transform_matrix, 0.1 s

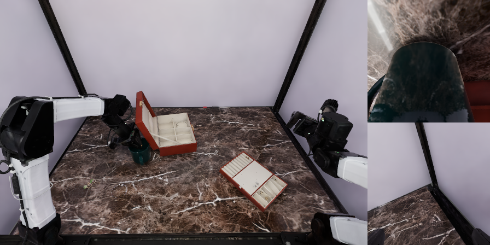R 354 -463 223, 93 -31 -18, -35 -90 -25, 96. L 362 197 77, 0 -48 -88, 100 1 -1, 15. Camera -166 5 652, 76 0 -65, -1 -100 0
right matrix: 0.080 -0.351 0.933 0.354 -0.297 -0.902 -0.314 -0.463 0.951 -0.252 -0.176 0.223; gripper: 0.096
left matrix: -0.007 1.000 -0.003 0.362 0.878 0.005 -0.479 0.197 -0.479 -0.006 -0.878 0.077; gripper: 0.015

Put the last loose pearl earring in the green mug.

right matrix: 0.079 -0.352 0.933 0.354 -0.297 -0.901 -0.315 -0.463 0.952 -0.252 -0.176 0.223
left matrix: -0.006 1.000 -0.006 0.359 0.867 0.003 -0.499 0.190 -0.499 -0.008 -0.867 0.080; gripper: 0.010
